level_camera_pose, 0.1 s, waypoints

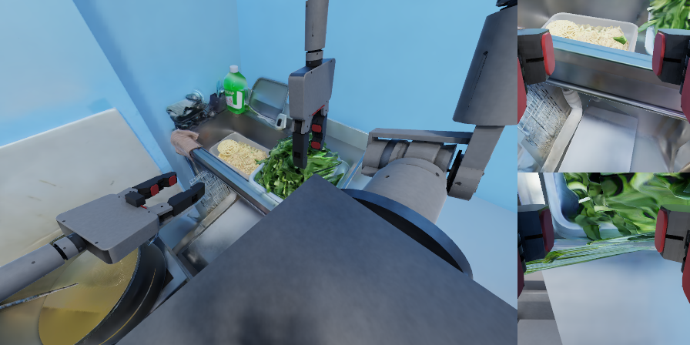R 190 423 449, 17 98 -14, 65 0 76, 106. L -254 468 348, 39 42 82, 90 1 -43, 106. Base. Head -42 50. Camera 856, 0 76 65, 100 0 0
R547606362517598486565500576106 L437617337539542582590501457106 B500500500 E500500

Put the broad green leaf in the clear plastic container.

done
